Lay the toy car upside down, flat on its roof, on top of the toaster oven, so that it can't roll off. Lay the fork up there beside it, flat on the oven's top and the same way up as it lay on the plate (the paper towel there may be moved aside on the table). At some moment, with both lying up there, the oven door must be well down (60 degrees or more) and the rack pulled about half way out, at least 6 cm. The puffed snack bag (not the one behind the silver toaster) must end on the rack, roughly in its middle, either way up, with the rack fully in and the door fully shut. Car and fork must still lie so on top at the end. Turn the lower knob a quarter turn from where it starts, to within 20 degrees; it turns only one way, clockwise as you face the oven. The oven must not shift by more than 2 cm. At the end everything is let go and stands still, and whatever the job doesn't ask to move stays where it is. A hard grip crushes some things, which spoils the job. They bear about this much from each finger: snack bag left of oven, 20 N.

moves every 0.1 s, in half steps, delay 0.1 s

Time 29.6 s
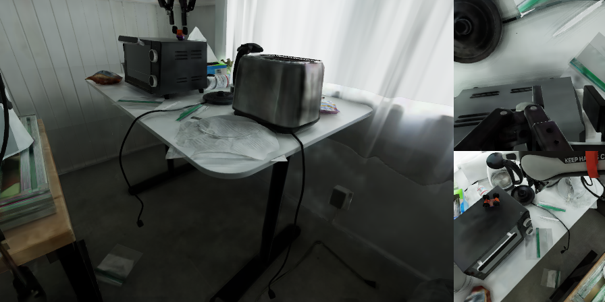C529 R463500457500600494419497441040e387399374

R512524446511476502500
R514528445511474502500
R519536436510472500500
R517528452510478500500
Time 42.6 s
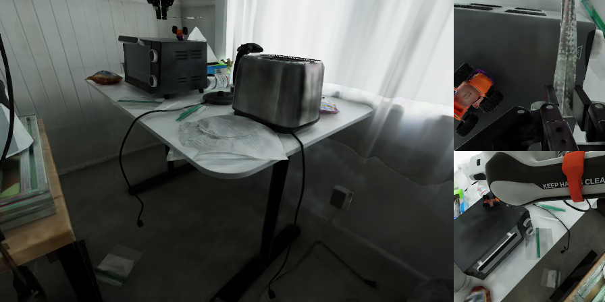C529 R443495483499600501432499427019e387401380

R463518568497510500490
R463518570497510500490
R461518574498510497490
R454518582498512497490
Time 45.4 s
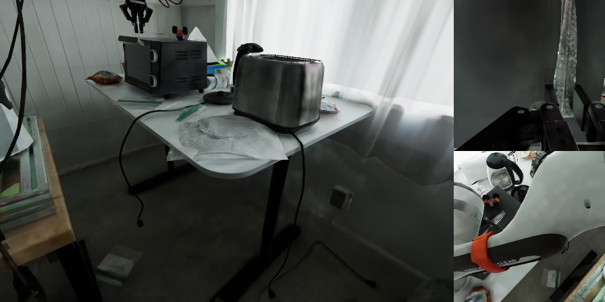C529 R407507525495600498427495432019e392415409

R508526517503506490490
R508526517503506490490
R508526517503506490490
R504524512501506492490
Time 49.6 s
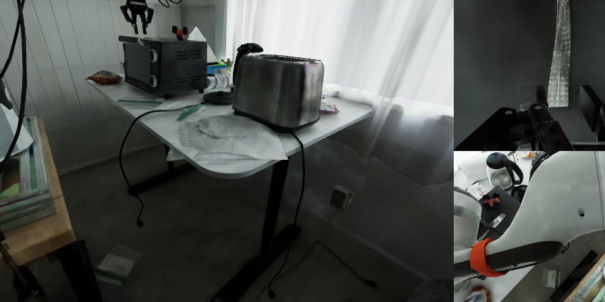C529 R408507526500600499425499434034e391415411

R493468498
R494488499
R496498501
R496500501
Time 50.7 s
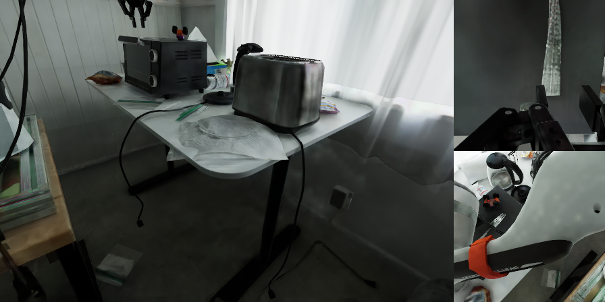C529 R407502526500600499425499434034e390414409

R491498484505500496500e494482475
R482496463508502491500e486464448
R476498438514502485500e475444416
R473502410516504478500e462430386
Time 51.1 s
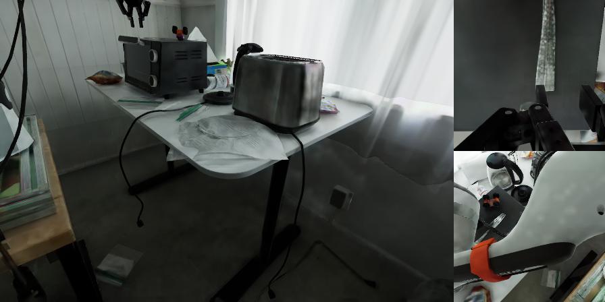C529 R405502525499600500425500434034e389413407

R472508386518502471500e448426367
R475514374517502470500e442430361
R481518377516500471500e442442369
R492518399514500475500e453456393
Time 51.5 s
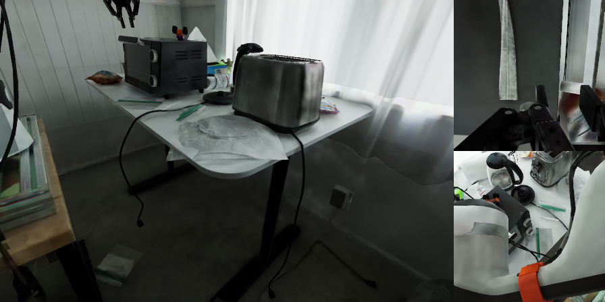C529 R399503515507600506425510434034e385405395

R500512430511500482500e467472425
R509506458510502487500
R513502478507502490500
R515502486508502491500
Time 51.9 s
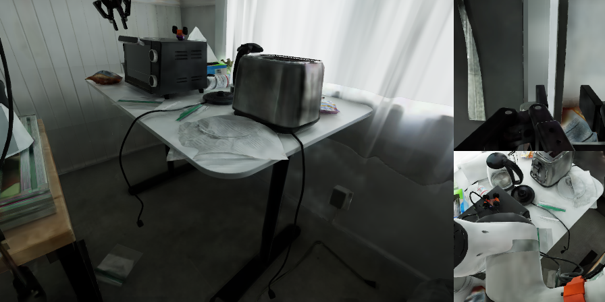C529 R397504505513599509426516434034e380401386

R514502492507500492500
R512502493507500492500
R508500491505500494500
R504498492
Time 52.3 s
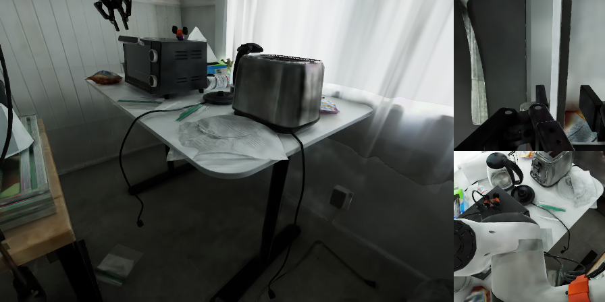C529 R398505505515598511426518435034e380401384

R499496496
hold
hold
hold
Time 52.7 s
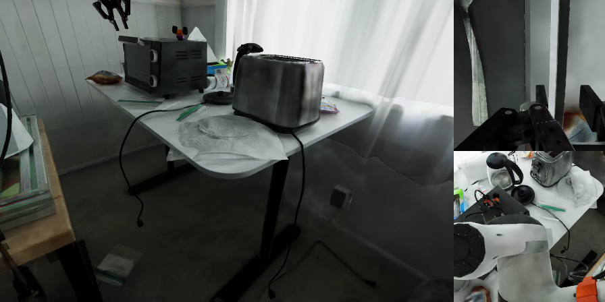C529 R398504504517598512427521435034e379400383

R502504503
R501504504
R501504504
R500504503
R500504503
R500504503
R500502503
R501502504
R501500504
R501498504
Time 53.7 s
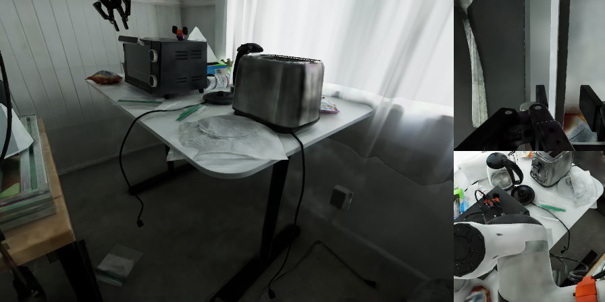C529 R399505503517598512426520435034e379400383

R501498504
R500498503
R500498503
R500498503
R504516505499500498492
R505536504499498498492
R506552505499498498494
R508564504
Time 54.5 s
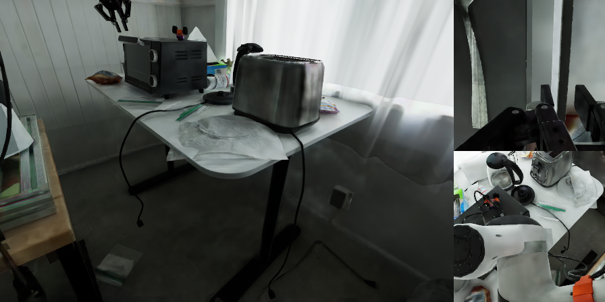C529 R399507504517598512427521434026e380401384

R508562501
R509556498
R506536495
R505518494
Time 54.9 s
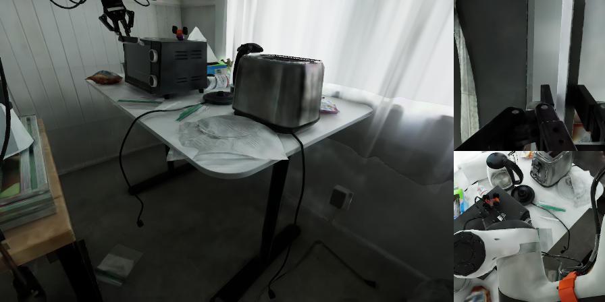C529 R400515506517598512428520434026e382402389

R493508480505504494500
R480502470509504486500
R461508452516504475500
R445510433522504469500
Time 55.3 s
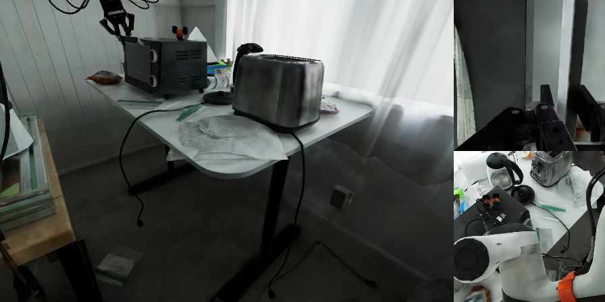C529 R399517506521597514429525435026e382403389

R433516417525504464500
R428522407527506460500
R429532405529506458500
R435538409530508460500
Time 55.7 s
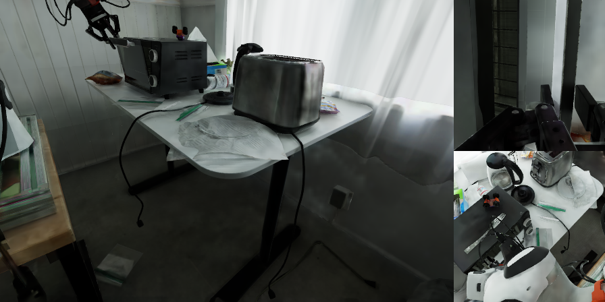C529 R390521500540588525435546439026e378401385

R445546416530508460500
R454548422527510460500
R474532442522510469500
R477540452518510474500
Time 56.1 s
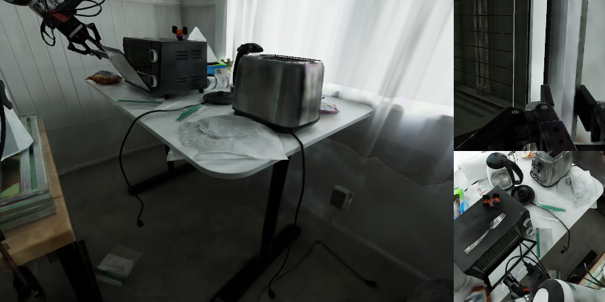C529 R380529489556575536445565448026e374401384

R482546459518510474500
R488542467516508478500
R484556465514508479500
R483564468513506480500
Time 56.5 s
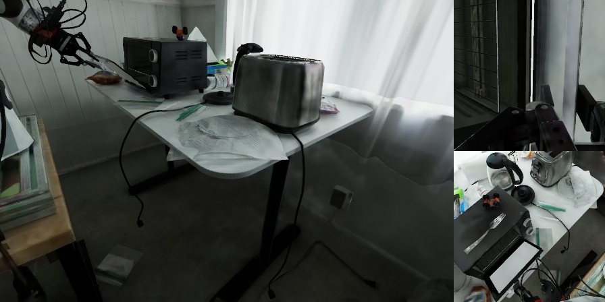C529 R375536484564566540451575455026e372403390

R490552473510506483500
R490560477510506483500
R491566484511506482500
R494568492514506482500
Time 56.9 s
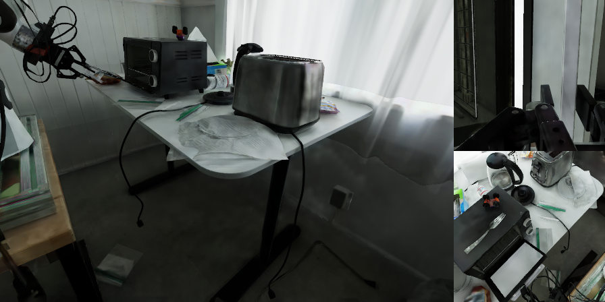C529 R372545479569559541456580459026e371408401

R495570494512506483500
R499562498509506486500
R505548504508506487500
R509526506507506490500
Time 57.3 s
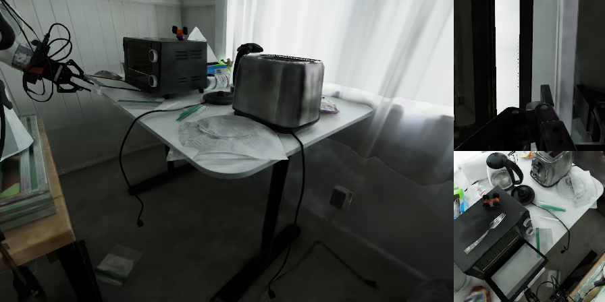C529 R370556477573554543460584463026e369416413

R510508507507504492500
R494488495505502494500
R479478486
R472470479
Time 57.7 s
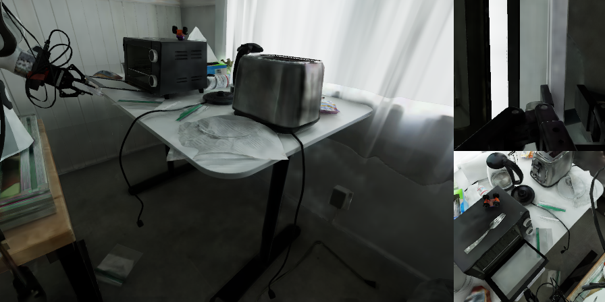C529 R370559477574551543462585465026e368420417

R476472478
R477470472
R480470470500506497500
R482470469500506497500
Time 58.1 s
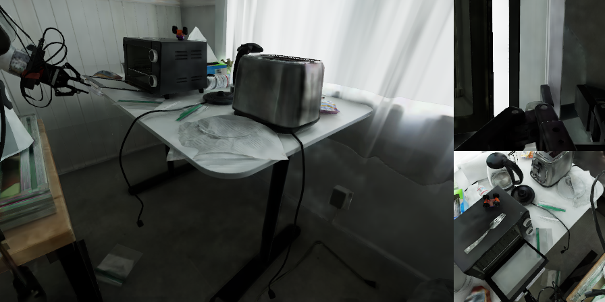C529 R366557477574550545463586465026e367419417

R482472469499506498500
R484472469499506498500
R488470471500506497500
R495468474499506496500
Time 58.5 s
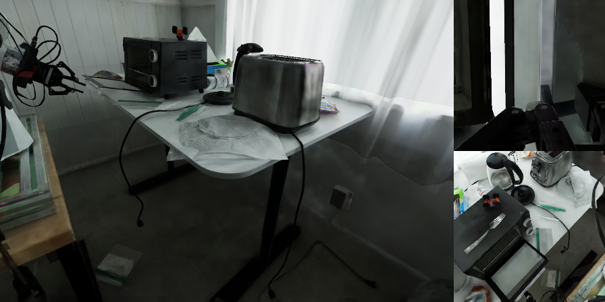C529 R362556475574551545462586465026e365419416

R500468477501506494500
R506470478501506494500
R510472480501506494500
R511474482501506494500
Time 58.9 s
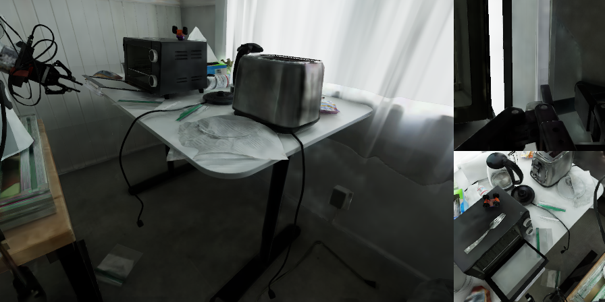C529 R360556474573551545461585465026e365418415

R511474482500506493500
R511474482500506493500
R508476484499504496500
R506482488
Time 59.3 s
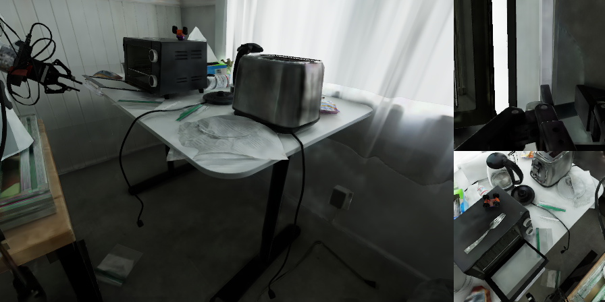C529 R361554473575550543462586467026e364418414

R507488492
R506494495
R504500499
hold
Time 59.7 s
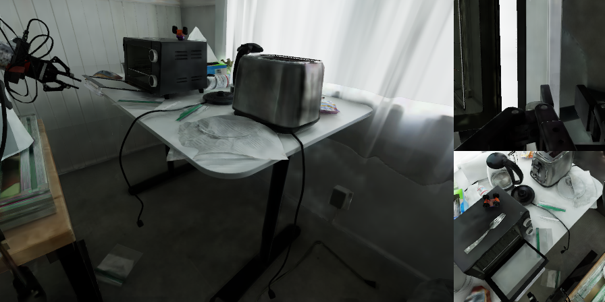C529 R361552472576549543463587467026e364416412

R500506500
R498506501
R500506503
R500506503
R500506503
R500506503
R500506503
R500506503
R500506503
R500506503
R498506501
R497504502
R497504502
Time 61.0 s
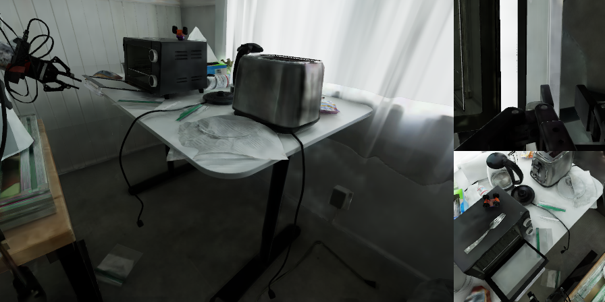C529 R362552472576549543463586466026e364416412

R498502504
R498502504
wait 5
R504464505
R509428508
R524406522
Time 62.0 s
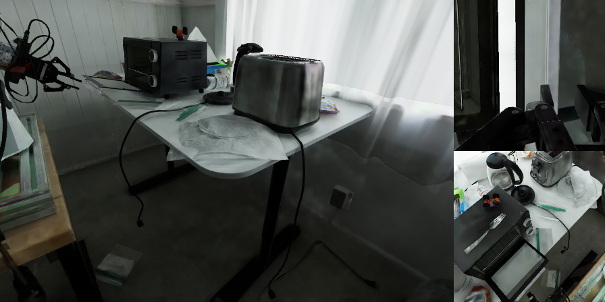C529 R361552472576550542462586466026e365415412

R539394528500498503500
R556414535498498504500
R572440536496496505500
R572464533496496505500
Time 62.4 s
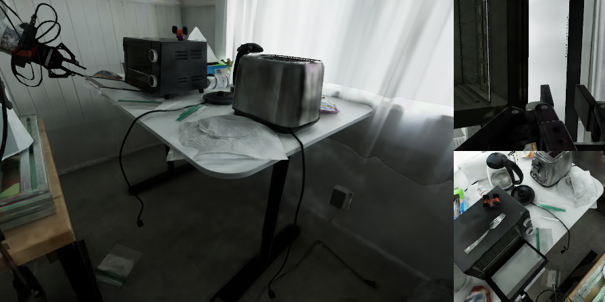C529 R366541480574552543461585465026e368410404

R574478539496496505500
R573486545498494507500
R570488550498492507500
R569486556499492506500
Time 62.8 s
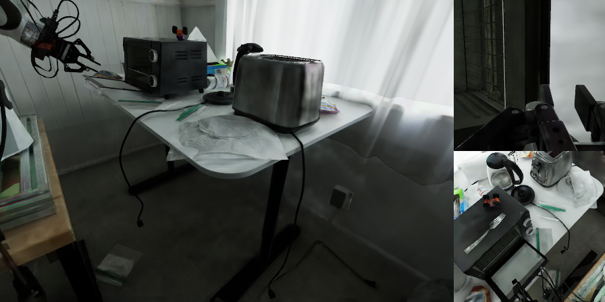C529 R377539487572556542458583463026e373407400

R568486561499492506500
R565486564498494507500
R563490565498494507500
R565494567498494507500
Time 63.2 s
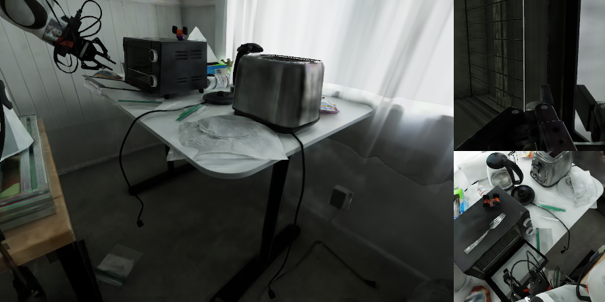C529 R388538496568559543455580461026e377407400

R556498558498494504500
R548516551497494502500
R542532543
R536544538
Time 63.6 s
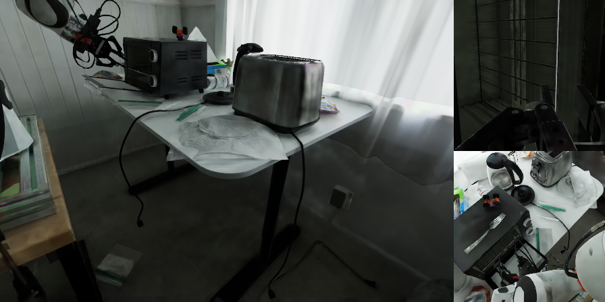C529 R398537504566561543454579460026e381408402

R535548536
R527544532
R523536530
R511522522
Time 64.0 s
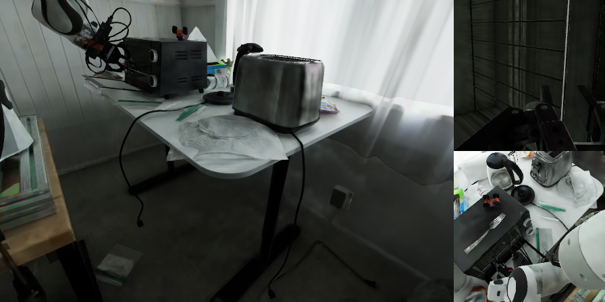C529 R404543508566561543455578458026e384412408

R502512516
R497504510
R495500506
R495500506504500502474
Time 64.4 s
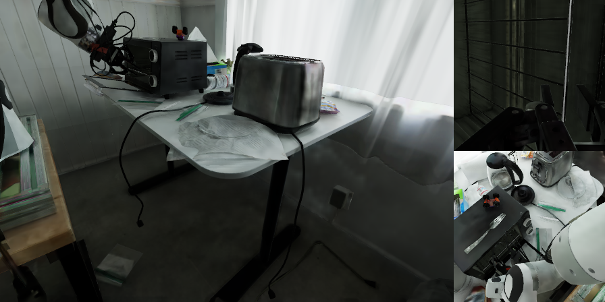C529 R405545510566562543455578457026e386414410

R494500505504500502474
R495500504504500502477
R493508500502500503486
R493508500501500502486
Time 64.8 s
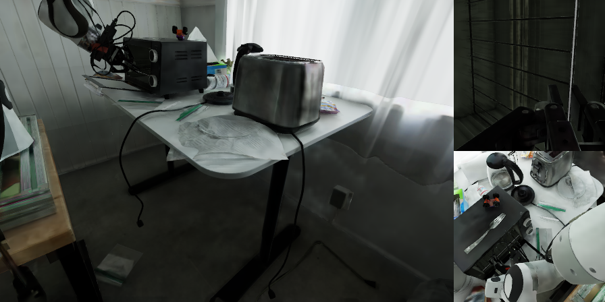C529 R406544510566561543455579458014e385414410

R493508500501500502486
R493508500
R493508500
R493508500
R493508500
R484508492
R476508485
R456508468
R437508449
R417508432
R403508420
R401508417
R407508422
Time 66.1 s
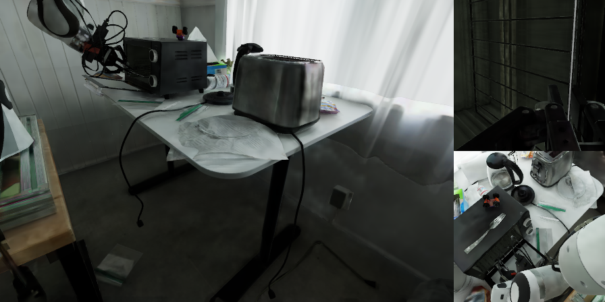C529 R399544505566560544455579459013e383412408

R416508431
R436506448
R444506455
R449506458
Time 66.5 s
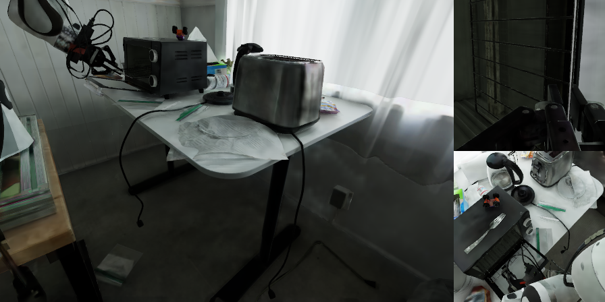C529 R392544498566560544455579459013e380410405

R450506460
R451506461
R452506463
R455506463
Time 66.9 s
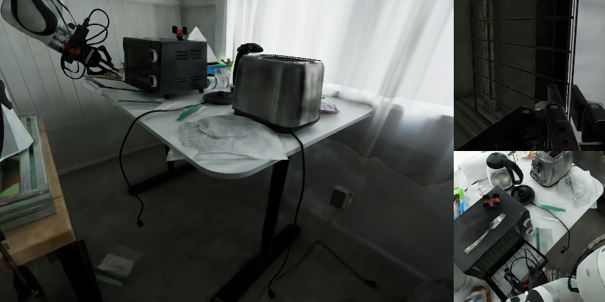C529 R389544495566560544455579459013e379409404

R455506463
R456506465
R459506468
R464506472
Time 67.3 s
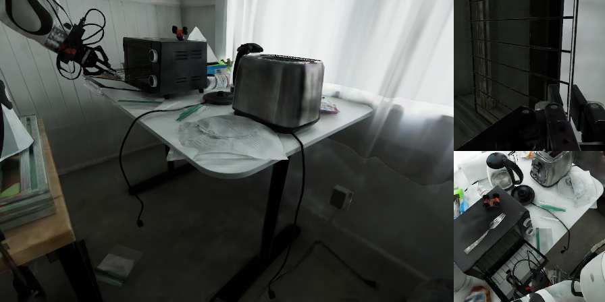C529 R387544493566560544455579459013e378409403

R468506477
R470506477
R470506477
R470506477
R470506477
R470506477
R470506477500500503514
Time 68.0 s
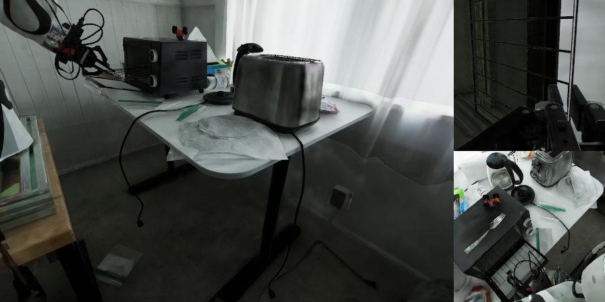C529 R386544493566560544455579459013e377409403

R470506477500500503509
R470506477500500503509
R479504478
R494502482
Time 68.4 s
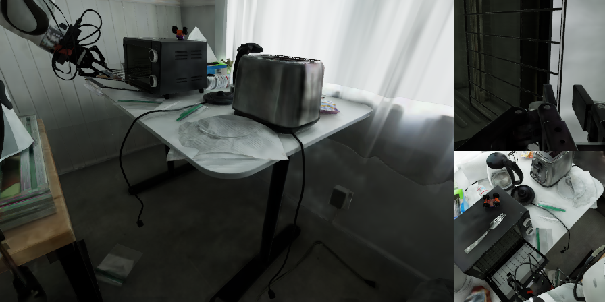C529 R383545492565561545455579458022e377409403

R500500487
R503500488
R504500489
R506500491
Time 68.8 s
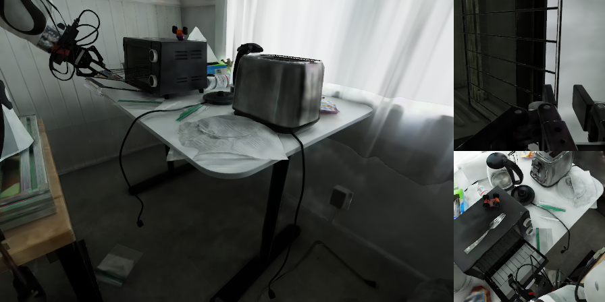C529 R382545491565562545454578459022e376408403

R507500492
R508500494
R494484485
R478468477
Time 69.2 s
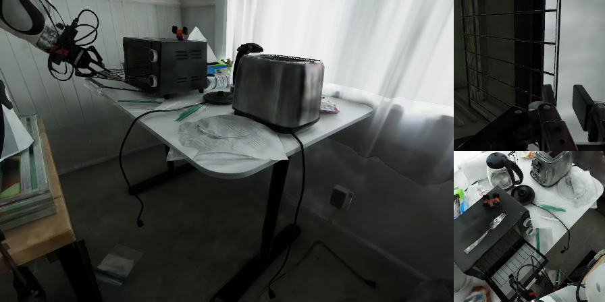C529 R381545490565562544454578459022e376408402

R455452483498496501500
R437438499500490503500
R427432529499480506500
R421436551500476510500
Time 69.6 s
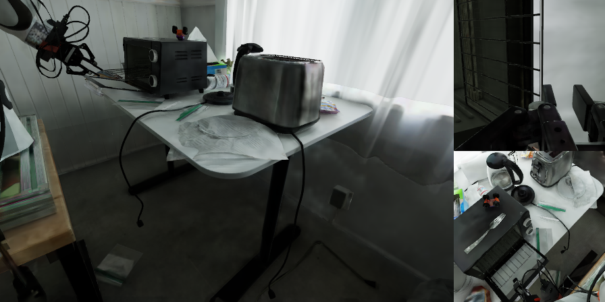C529 R375542486564563543452577459022e374406398

R425446561498474511500
R425456573497470512540
R422466586497466512540
R434472582497470510540
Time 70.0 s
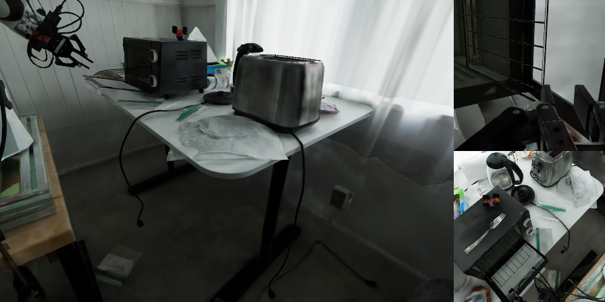C529 R365536491556567549452574453029e372404393

R440484590498466507540
R446494595498464504540
R450504597500462503538
R467506582500470503529
